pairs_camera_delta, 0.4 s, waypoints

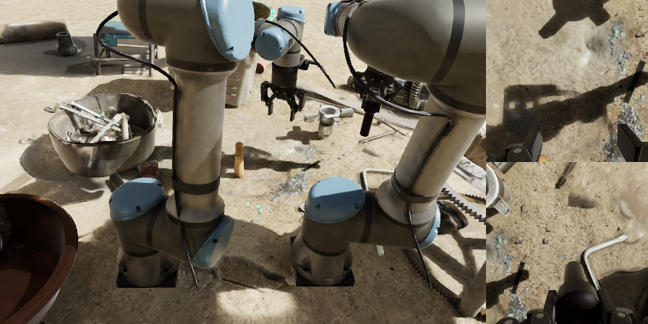R 378 -165 1074, -1 79 62, 87 31 -38, 40. L 120 -146 1150, -1 79 61, 88 30 -38, 71. Camera 764, 1 -79 -62

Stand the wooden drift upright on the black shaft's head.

R: position x=-53 y=-104 z=+104 rotation rx=-0.1 ry=-0.1 rz=-0.1 grip=-22 | L: position x=-126 y=+42 z=-84 rotation rx=+0.2 ry=-0.2 rz=+0.2 grip=-11
